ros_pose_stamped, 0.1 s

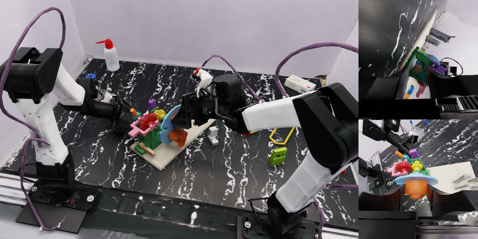R 261 6 138, 37 86 -35, 82 -48 -30, 61. L 302 176 57, 39 -81 -44, 43 -26 86, 48. Camera -351 -97 716, 71 13 -69, 18 -98 0
right_pose: {position: {x: 0.2612, y: 0.0065, z: 0.1380}, orientation: {x: -0.750, y: -0.333, z: -0.421, w: 0.386}}
right_gripper: {position: 0.0614}
left_pose: {position: {x: 0.3024, y: 0.1758, z: 0.0573}, orientation: {x: 0.792, y: 0.303, z: 0.047, w: 0.528}}
left_gripper: {position: 0.0483}

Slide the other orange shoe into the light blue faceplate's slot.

right_pose: {position: {x: 0.2635, y: 0.0056, z: 0.1416}, orientation: {x: -0.750, y: -0.323, z: -0.415, w: 0.402}}
right_gripper: {position: 0.0209}
left_pose: {position: {x: 0.3026, y: 0.1758, z: 0.0571}, orientation: {x: 0.792, y: 0.303, z: 0.047, w: 0.528}}
left_gripper: {position: 0.0487}
